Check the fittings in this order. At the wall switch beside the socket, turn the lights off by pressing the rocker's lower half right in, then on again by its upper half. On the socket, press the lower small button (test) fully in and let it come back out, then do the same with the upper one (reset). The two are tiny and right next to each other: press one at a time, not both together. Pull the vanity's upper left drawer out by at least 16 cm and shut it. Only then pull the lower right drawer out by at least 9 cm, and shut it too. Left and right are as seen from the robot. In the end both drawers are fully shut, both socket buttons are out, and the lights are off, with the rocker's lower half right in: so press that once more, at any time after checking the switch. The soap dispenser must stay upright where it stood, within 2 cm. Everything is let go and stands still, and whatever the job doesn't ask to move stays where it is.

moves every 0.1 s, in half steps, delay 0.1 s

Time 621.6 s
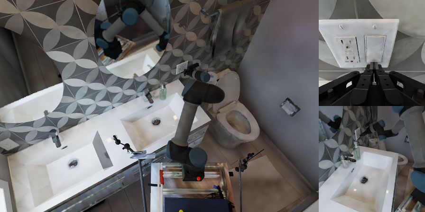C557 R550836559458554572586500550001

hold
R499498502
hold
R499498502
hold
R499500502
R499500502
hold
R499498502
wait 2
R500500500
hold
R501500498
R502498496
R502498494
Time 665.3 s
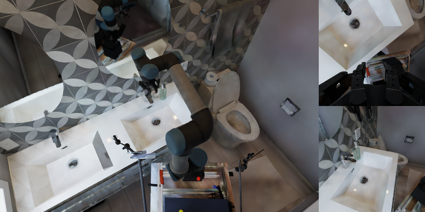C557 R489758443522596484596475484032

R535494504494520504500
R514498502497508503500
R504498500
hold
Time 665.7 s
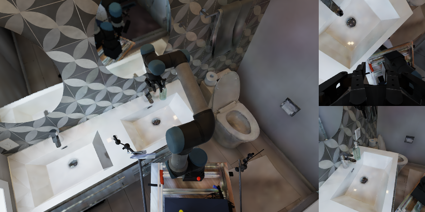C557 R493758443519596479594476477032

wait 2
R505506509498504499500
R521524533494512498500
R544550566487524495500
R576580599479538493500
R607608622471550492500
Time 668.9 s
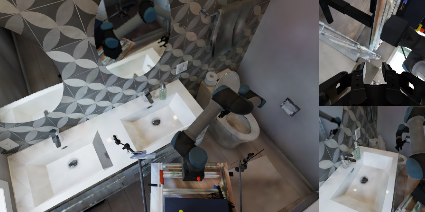C557 R621869460428529437512416448032

hold
R502518494499504502500
R502564479496512509500
R499626456492524520500
R488686430486534529500
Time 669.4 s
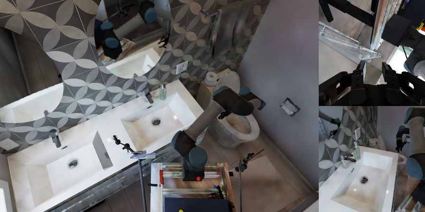C557 R621884455420521443513415449032

R469726407484544534500
R440746389484550539500
R405746379482554543500
R372730380484556545500
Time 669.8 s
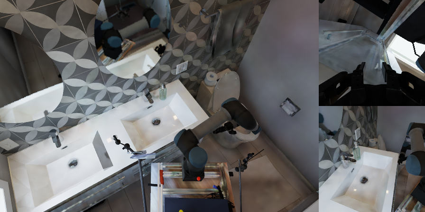C557 R612922438406499466518414453032

R348702392482554543500
R338666409487550538500
R344628431489544532500
R371588455492534525500
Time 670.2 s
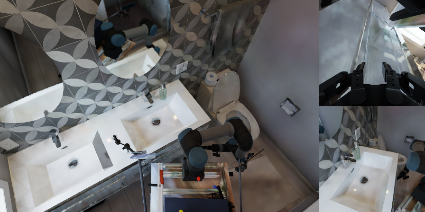C557 R584955420404473499525415454032

R415550476493522517500
R461520490497508507500
R490504498
hold
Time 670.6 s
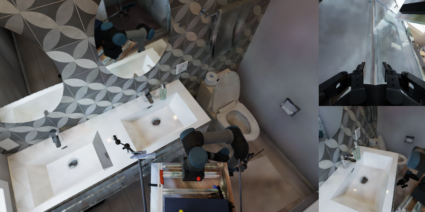C557 R574961417406466508527415454032

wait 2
R491488518
R473466549
R463456563
R478470543
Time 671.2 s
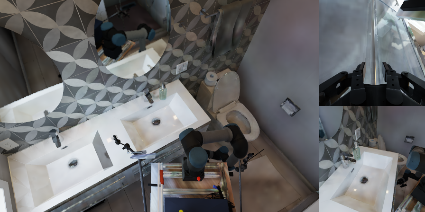C557 R569956425406466509527415454032

R495490513
R504498502
hold
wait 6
R500500500500500500485
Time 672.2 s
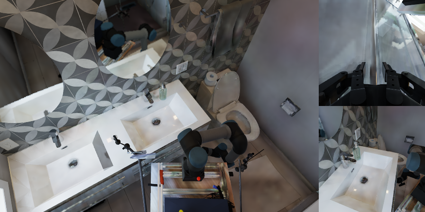C557 R569956426406466509527415454032

R500502500500500500485
R500502500500500500486
R501500498
R502500496
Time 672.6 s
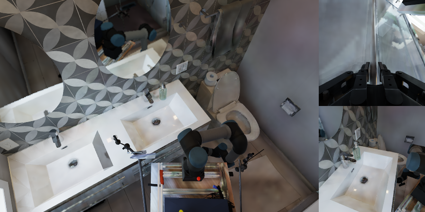C557 R569956426406466509527415454017

R502500494
R505502493
R506502492
R508502486
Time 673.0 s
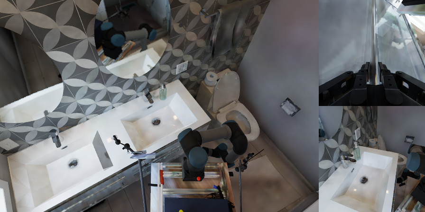C557 R569956425406466509527415454017

R509502484
R512502477
R513500473
R516500467
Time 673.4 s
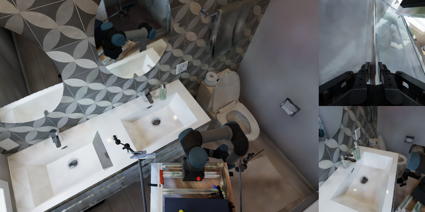C557 R571956421406466509527415454017

R517500468
R517500468
R517500470
R517500470
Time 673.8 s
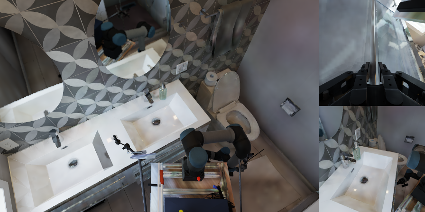C557 R574956416406466509526415454017

R514500471
R513500473
R512500477
R511500479
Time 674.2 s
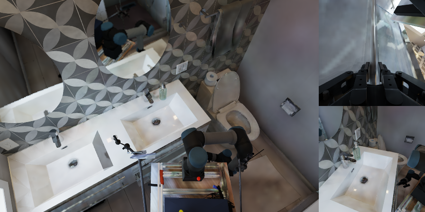C557 R577956412406466509526415454017

R510500480
R509500482
R509500484
R508500486
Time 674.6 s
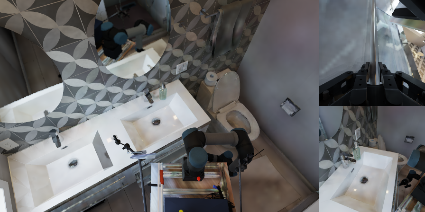C557 R579956409406466508527415454017

R508500486
R507500488
R507500488
R505500489
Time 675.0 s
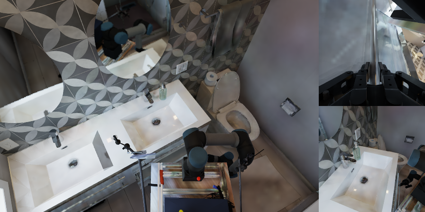C557 R580956407406466508527415454017

R504500491
R504500491
R506500492
R506500492
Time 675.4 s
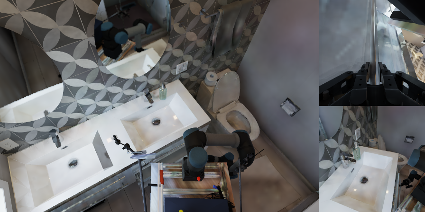C557 R581956405406466509527415454017

R503500493
R503500493
R503500493
R503500493
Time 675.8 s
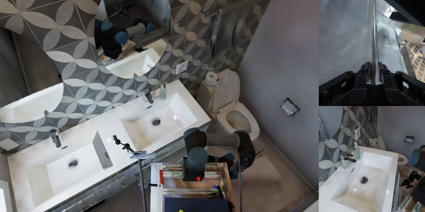C557 R581956404406466509526415454017

R503500493
R503500493
R503500493
R503500493
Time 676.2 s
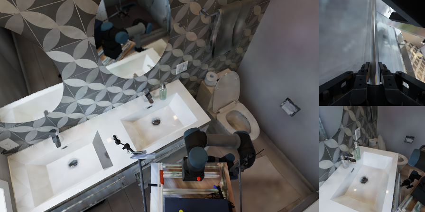C557 R582956403406466509526415454017

R503500493
R502500494
R502500494
hold
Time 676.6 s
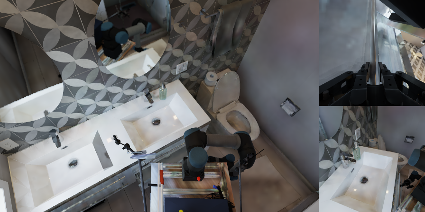C557 R582956403406466509527415454017

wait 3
R500500500
hold
R498500504
R496500505
R493500512
R491500516
R488500523
R485500526
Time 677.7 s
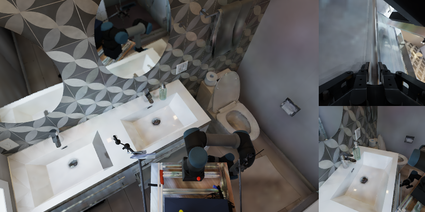C557 R580956405406466508527415454017

R483500530
R483500530
R483500532
R486500524
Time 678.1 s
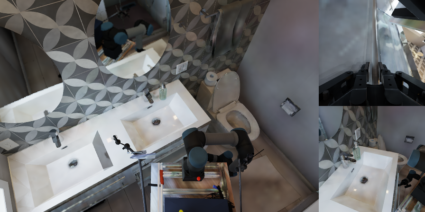C557 R577956410406466508527415454017

R486500524
R487502525
R483502530
R484500528
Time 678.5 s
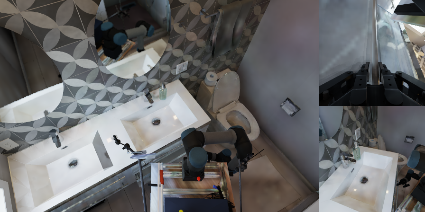C557 R575956415406466508527415454017

R485500526
R486502523
R491502518
R489502517
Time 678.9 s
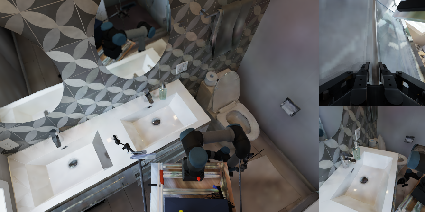C557 R573956418406466508527415454017

R489502515
R489502517
R492502514
R490502513
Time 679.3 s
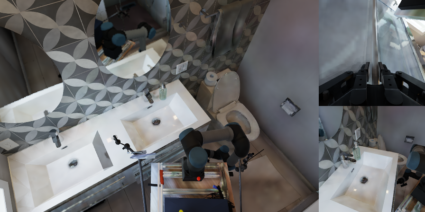C557 R572956421406466508527415454017

R491502511
R491502511
R492502510
R492502510
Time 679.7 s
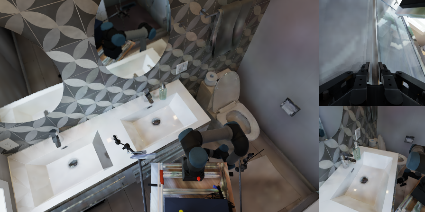C557 R571956423406466508527415454017

R492502510
R494502508
R495502507
R495502507
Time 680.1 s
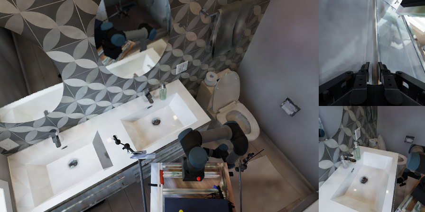C557 R570956424406466508527415454017

R492502508
R492502508
R493502506
R493502506
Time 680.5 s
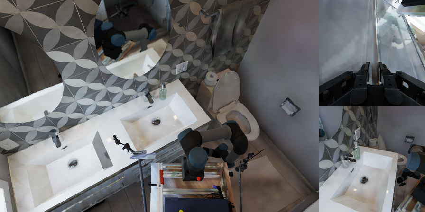C557 R570956425406466508527415454017

R493502506
R493502506
R493502506
R493502506
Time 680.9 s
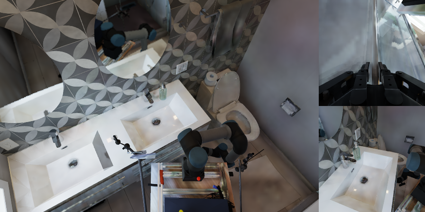C557 R569956425406466508527415454017

R493502506
R494502504
R495502502
R497502501
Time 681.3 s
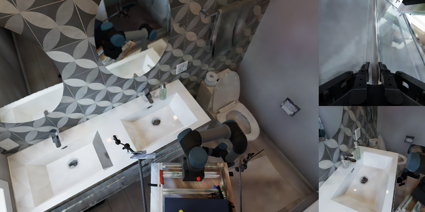C557 R569956426406466509527415454017

R497502501
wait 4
R497502501
R497502501
R495502502
R495502502
R497502503
hold
R497502501
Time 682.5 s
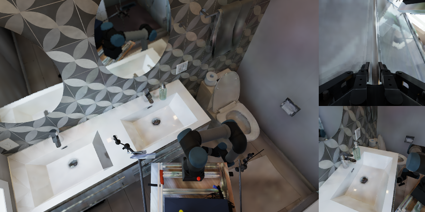C557 R568956427406466509527415454017

hold
R497502501
hold
R497502501
hold
R497502503
hold
hold
hold
R497502501
hold
R497502503
R497502503
R497502503
R500500500
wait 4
R501502498500500500515
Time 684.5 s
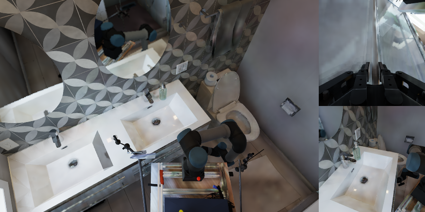C557 R568956427406466508527415454017

R502502496500500500515
R506506490500500500514
R509508484
R514512477
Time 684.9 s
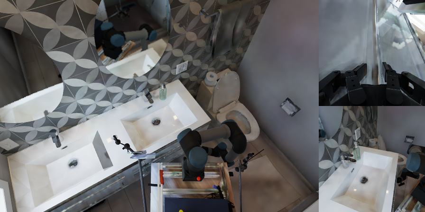C557 R569956426406466508527415454032

R514512476
R515514474
R515508474500500500519
R514504476500500500519
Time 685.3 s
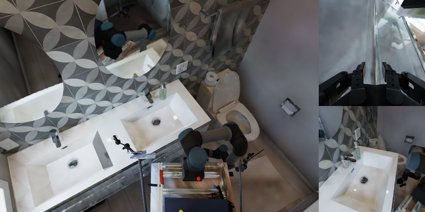C557 R571958422406466508527415454033

R512500481500500500518
R513494479500500500532
R515484474500500500526
R519478469500500500534
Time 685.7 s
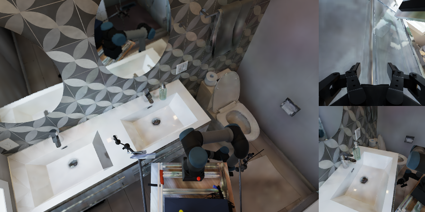C557 R573957418407465508527415454061

R522474468501500498524
R521478474501500498512
R517482479
R513490490
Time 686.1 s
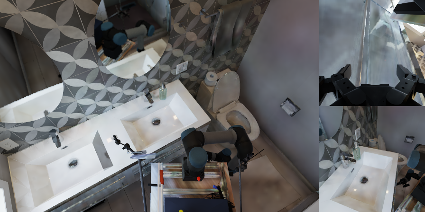C557 R576954413407466508527415454085

R509496495
R507498499
R507498499
R505498498
R506498500
R504500500
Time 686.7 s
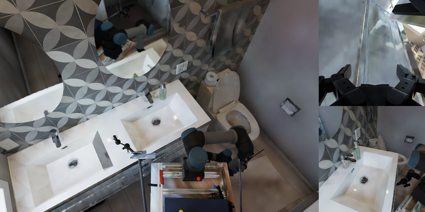C557 R576953412406466508527415454085

hold
hold
hold
hold
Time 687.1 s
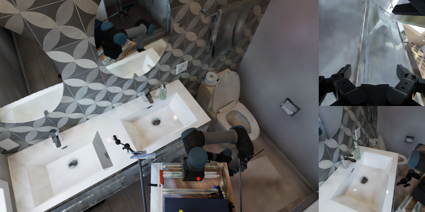C557 R577953412406466508527415454085

hold
hold
hold
hold
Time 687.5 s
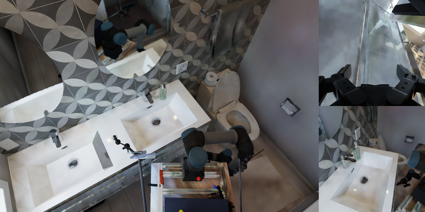C557 R577953412406466508527415454085

hold
hold
hold
hold
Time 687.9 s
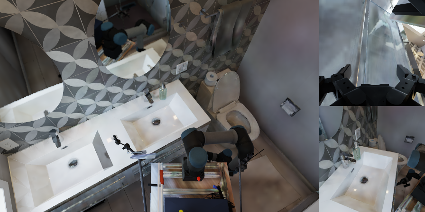C557 R577953412406466508527415454085

hold
hold
